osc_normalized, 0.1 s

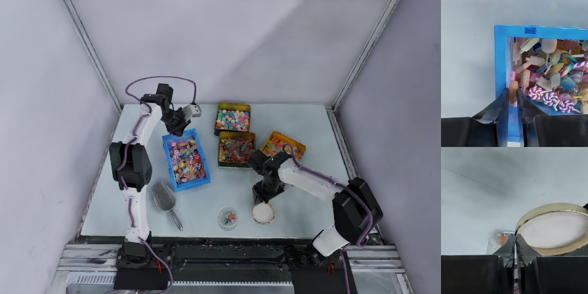R 185 -109 79, -2 -1 -100, -87 -50 2, 1. L 477 206 132, 24 -43 -87, -93 -37 -8, 7. Camera -159 30 951, 56 0 -83, 0 -100 0

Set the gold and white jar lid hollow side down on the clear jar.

[0.003, 0.004, 0.003, 0.000, 0.000, 0.000, 1.00, 0.003, 0.002, 0.017, -0.019, 0.017, -0.002, 1.00]
